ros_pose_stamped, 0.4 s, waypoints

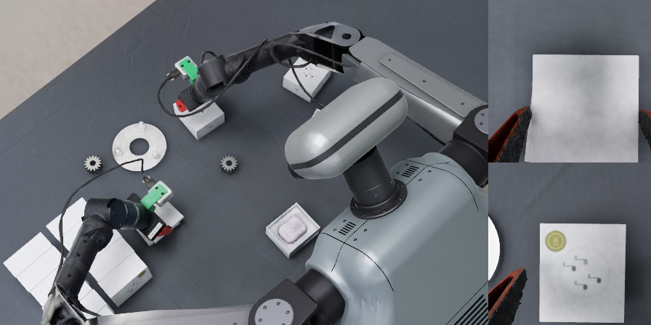R 591 -40 91, 42 -3 -91, -7 -100 0, 91. L 423 227 44, 0 -42 -91, -100 -6 3, 76. Camera -81 399 1390, 32 -28 -90, -66 -75 0
right_pose: {position: {x: 0.5910, y: -0.0402, z: 0.0906}, orientation: {x: 0.976, y: -0.035, z: 0.214, w: 0.008}}
right_gripper: {position: 0.0911}
left_pose: {position: {x: 0.4225, y: 0.2266, z: 0.0440}, orientation: {x: 0.715, y: -0.666, z: 0.146, w: 0.156}}
left_gripper: {position: 0.0761}

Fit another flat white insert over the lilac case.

right_pose: {position: {x: 0.5909, y: -0.0400, z: 0.0907}, orientation: {x: 0.976, y: -0.035, z: 0.214, w: 0.008}}
right_gripper: {position: 0.0914}
left_pose: {position: {x: 0.3157, y: 0.1109, z: 0.0727}, orientation: {x: 0.687, y: -0.702, z: 0.070, w: 0.172}}
left_gripper: {position: 0.0347}
